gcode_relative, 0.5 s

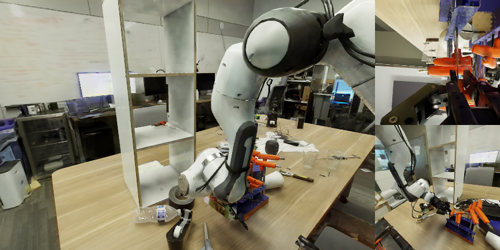R 487 -169 158, -2 -93 -36, 100 0 -6, 11. Camera 75 429 627, 78 -55 -29, -58 -81 -1

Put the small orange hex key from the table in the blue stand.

G91 G1 X-0.6 Y0.6 Z-9.1 A0.0 B0.0 C0.0 S0.2
